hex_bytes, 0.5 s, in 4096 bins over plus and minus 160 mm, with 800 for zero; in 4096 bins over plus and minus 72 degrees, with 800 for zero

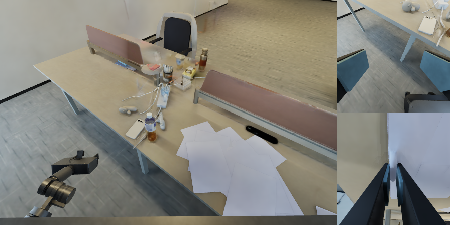R 820 810 -10, 11 97 23, -91 0 41, 8. L -402 734 406, -1 67 74, 100 -1 3, 82. Base. Camera 846, 0 71 70, 100 -1 0

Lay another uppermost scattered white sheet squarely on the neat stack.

8207FA8218027FE80AFFF800800800800800800000800800800
